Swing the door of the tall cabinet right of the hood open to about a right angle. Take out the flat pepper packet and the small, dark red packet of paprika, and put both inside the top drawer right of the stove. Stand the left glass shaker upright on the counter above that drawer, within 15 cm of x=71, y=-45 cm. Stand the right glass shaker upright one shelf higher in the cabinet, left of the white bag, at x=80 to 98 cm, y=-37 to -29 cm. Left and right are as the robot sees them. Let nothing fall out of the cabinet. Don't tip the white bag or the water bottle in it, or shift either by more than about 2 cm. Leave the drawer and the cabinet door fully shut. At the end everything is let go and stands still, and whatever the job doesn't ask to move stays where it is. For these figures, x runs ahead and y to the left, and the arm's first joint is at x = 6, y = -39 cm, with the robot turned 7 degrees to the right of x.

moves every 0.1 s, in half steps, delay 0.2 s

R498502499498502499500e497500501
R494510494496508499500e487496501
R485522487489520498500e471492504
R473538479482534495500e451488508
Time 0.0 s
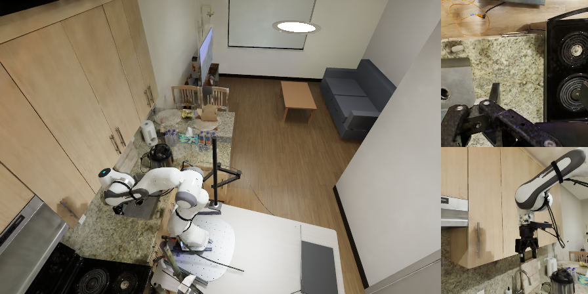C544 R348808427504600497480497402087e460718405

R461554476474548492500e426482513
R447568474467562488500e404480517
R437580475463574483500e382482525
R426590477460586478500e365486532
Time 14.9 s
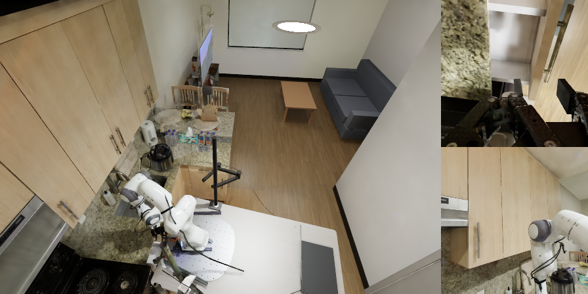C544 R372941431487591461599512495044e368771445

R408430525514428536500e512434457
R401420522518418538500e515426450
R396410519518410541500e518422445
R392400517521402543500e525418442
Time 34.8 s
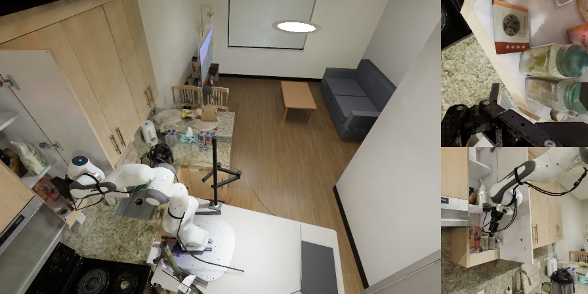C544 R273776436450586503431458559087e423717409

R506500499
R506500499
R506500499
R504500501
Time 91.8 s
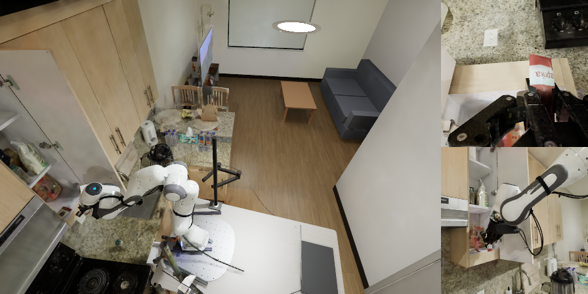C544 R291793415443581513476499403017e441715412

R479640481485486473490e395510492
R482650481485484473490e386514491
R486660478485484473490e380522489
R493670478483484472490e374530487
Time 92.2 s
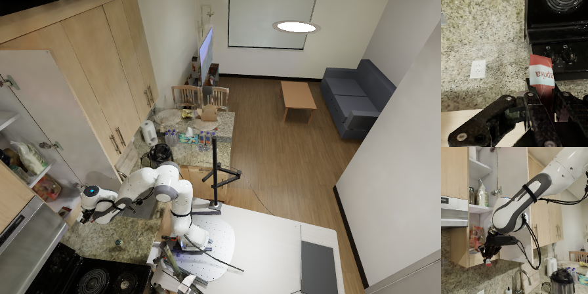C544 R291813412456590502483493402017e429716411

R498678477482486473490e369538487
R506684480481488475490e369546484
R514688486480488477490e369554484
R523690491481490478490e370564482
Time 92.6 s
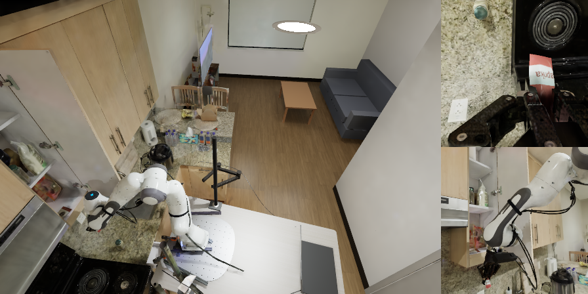C544 R294839407471595489489485402017e413719410

R531692494483492482490e372572482
R540692498485494483490e376580480
R548690501487496484490e381586480
R556688506489498488490e388594480
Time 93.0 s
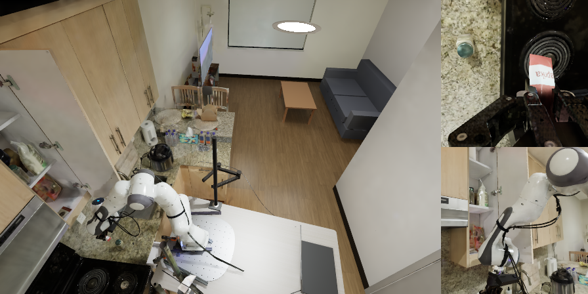C544 R301868403484596476492474404017e396727408

R564684512491500489490e395598480
R573680517494500491490e404602479
R578672524498502492490e411606479
R583664527500502493490e420608480
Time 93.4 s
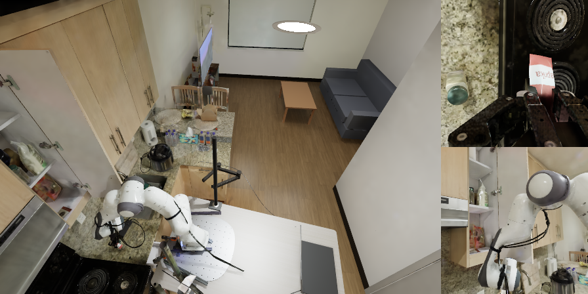C544 R313895402493594467491466406017e380739405

R585656531502502494490e429608481
R589646533506502494490e437606482
R589634536508502496490e446602483
R588622537508504496490e455598484
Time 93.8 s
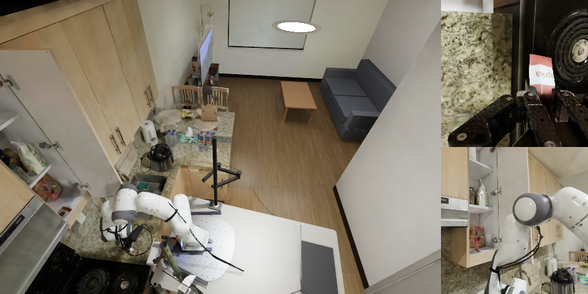C544 R329919403496593464489464407017e369754402

R586610541511502495490e462592484
R581598540511502495490e468584486
R574584537512502496490e475576488
R563572535511502498490e481566489
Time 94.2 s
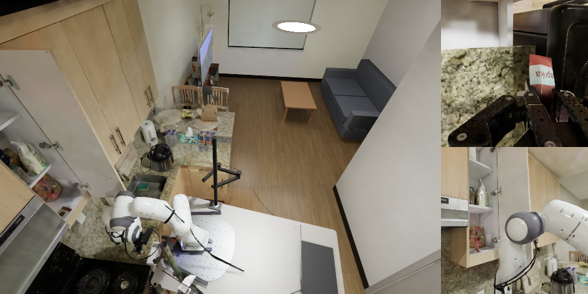C544 R343936406498594466487466407017e363767400

R553558533511502498490e485556490
R542544531509500497490e490544493
R528530526508500498490e493530496
R514518522506502499490e496518495
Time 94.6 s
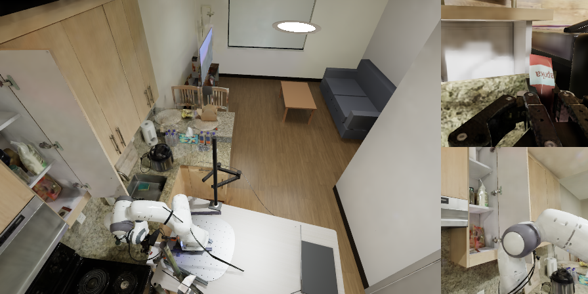C544 R353946409499595469486469406017e360776399

R505510521
R502504518
R503502517
R504502515
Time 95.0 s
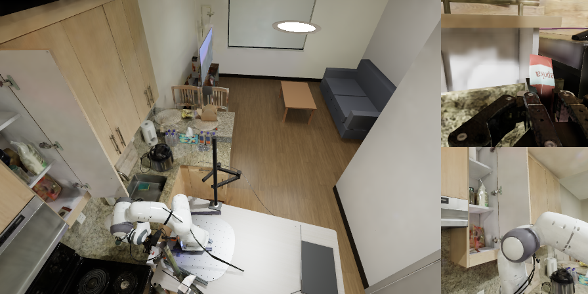C544 R356949410499595470487470405017e359778399

R504502515
R506502513
R505502511
R504502505
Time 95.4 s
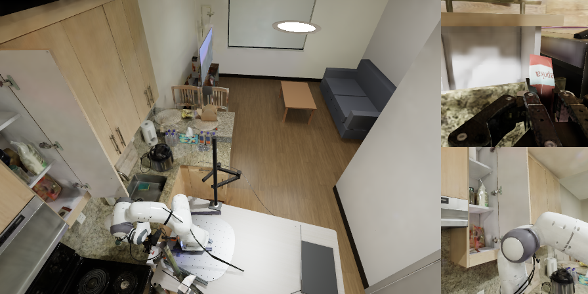C544 R356949411499596471486471405017e359779399

hold
hold
hold
hold
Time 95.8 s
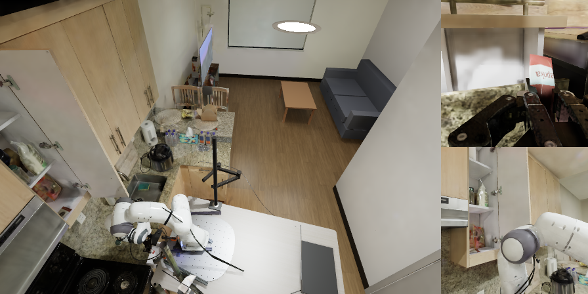C544 R356949411499596471486472405017e359779399

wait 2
R503530499500500500490
R507560497498500503490
R511584495497500505490
R514602493494498508490
R514612490492496509490
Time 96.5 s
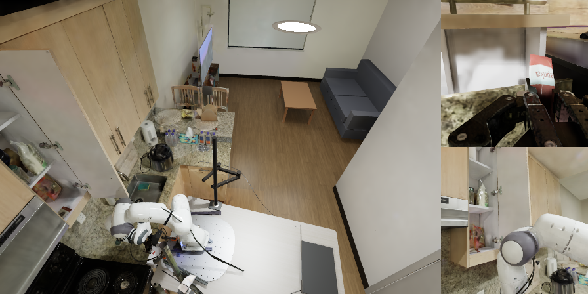C544 R356952412498596472484472405017e359782398

R509610489492496509490
R503610492493496510490
R497610493492496512490
R494586494493496510490
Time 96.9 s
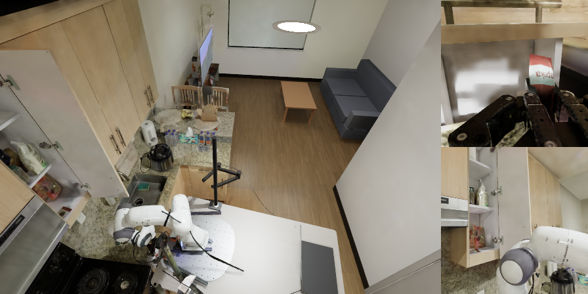C544 R360966411496595471485470406017e357796398

R493584496493496510490
R491586496494498513490
R488574497495498511490
R489566498494498508490
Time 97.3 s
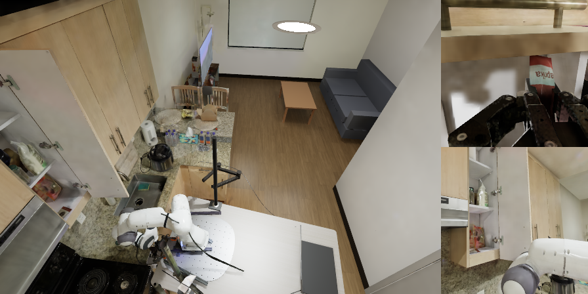C544 R361979410494595469486469406017e358808398

R489544498496498507490
R488526497496498507490
R486512496494500506520e499510526
R488504497494500506520e498504525
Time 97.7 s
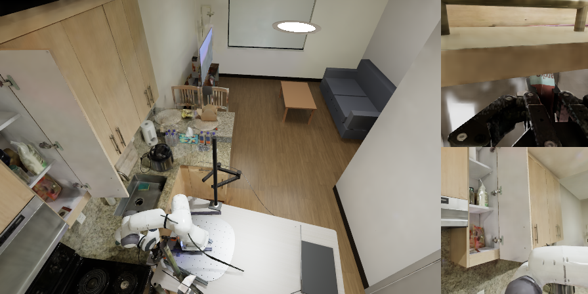C544 R361987411493595469488468406017e359817398

R488502497494500506520
R491502496495498504513
R494502494495498504500
R497502493
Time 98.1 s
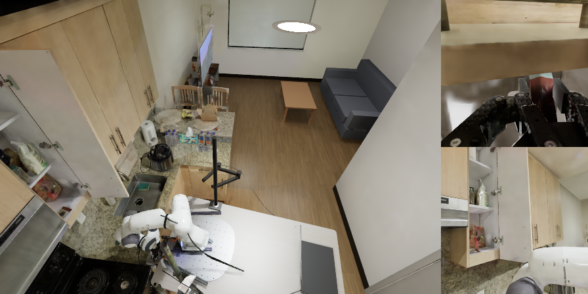C544 R360988411492595469488468406035e360818399

R500500493
R502500497
hold
hold
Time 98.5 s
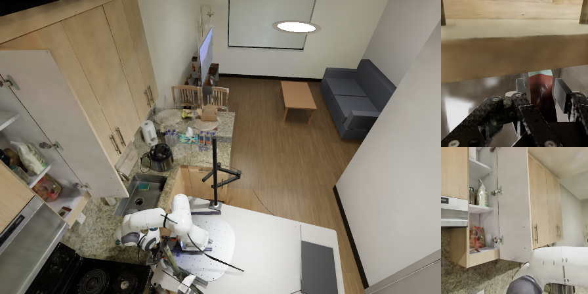C544 R359988410490594467488466407038e359818402

hold
hold
R501456503503500495500
R498412506506502492500
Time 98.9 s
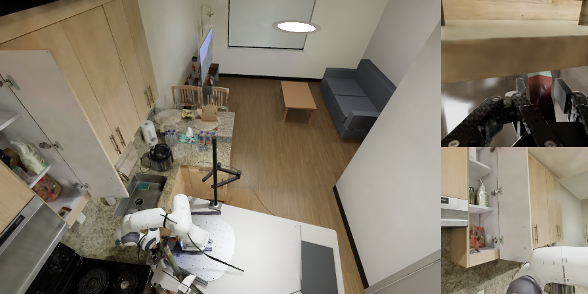C544 R359988410490594467489466407038e359817402

R494368513511502488489
R489334517513502485489
R492358512511504488478
R495352511511504488487
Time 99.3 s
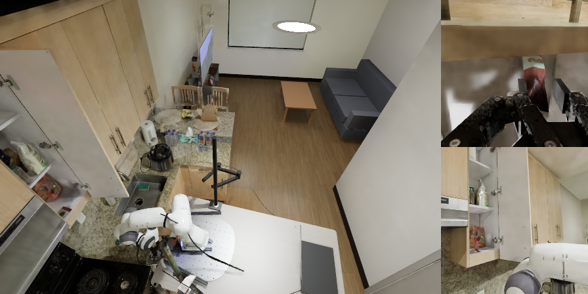C544 R358981411493595468489468406031e358811401

R506350513513504485488
R507338519515502481483
R502326518517502482486
R503360509511504488489
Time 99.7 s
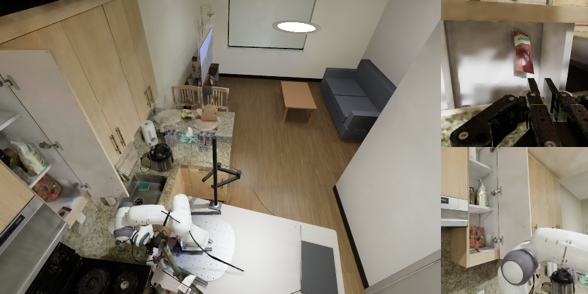C544 R355964414498596473488473405012e357794401

R512400501507504493500
R522440500504504493500
R528466502504504493500
R524478504506504494500
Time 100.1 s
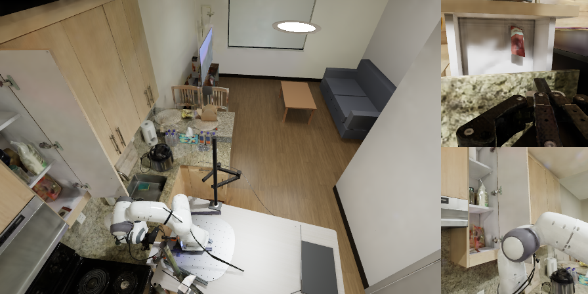C544 R352948416502597476487477404000e359778400

R519482503505504496500
R512482501
R503484499
R497488501
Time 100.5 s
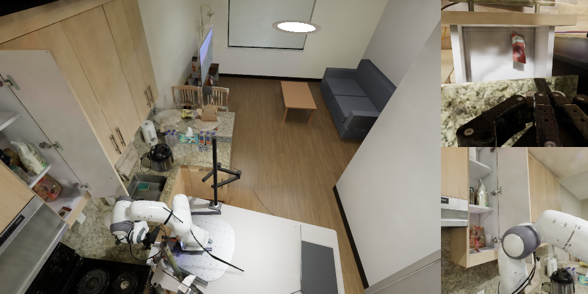C544 R355946416504597478486478403000e360776400

R496492502
hold
hold
R501504503
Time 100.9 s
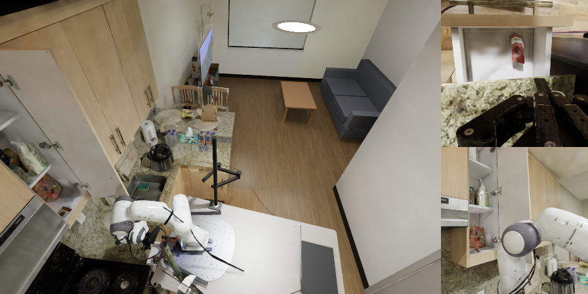C544 R355944416504598479485479403000e360774398

R500506500
R498506499
R498506499
R498506499
R498506499
R498506499
R498506499
R494502498499498502500e499502502
R476490496499492504500e503490502
R450468493498482511500e509472501
R416442489496470517500e518448502
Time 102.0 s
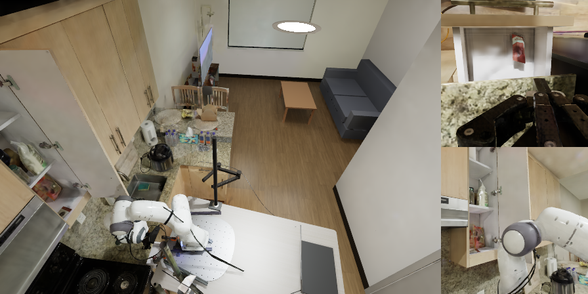C544 R355943416504598479485480403000e361773398

R386408486497458522500e528420505
R361374484497448529500e542396506
R345342483498438535500e558378507
R338314483500430539500e571366509
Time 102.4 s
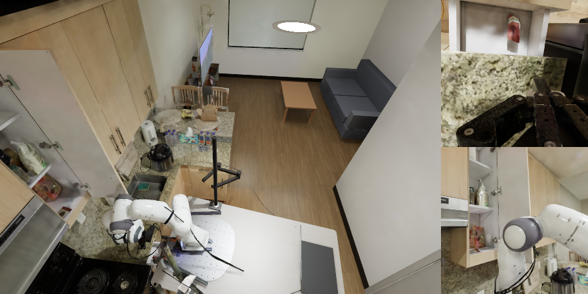C544 R344938415500597477500477403000e362768399

R342290481505424542500e586358512
R353268478509420544500e603354516
R367250478515418546500e619354520
R424314485512440532500e595392516
